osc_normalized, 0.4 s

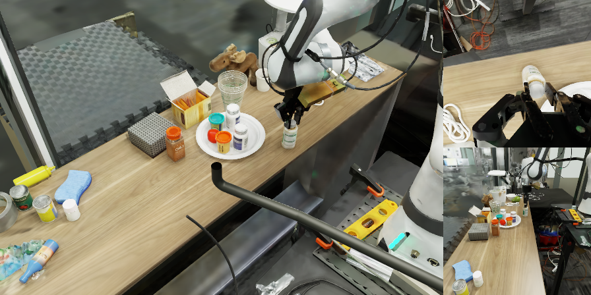R 454 -102 97, 0 0 -100, 18 98 0, 26. Camera -88 680 912, 52 -48 -70, -68 -73 0

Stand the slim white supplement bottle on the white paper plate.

[0.003, 0.006, 0.133, 0.002, -0.002, -0.003, 1.00]
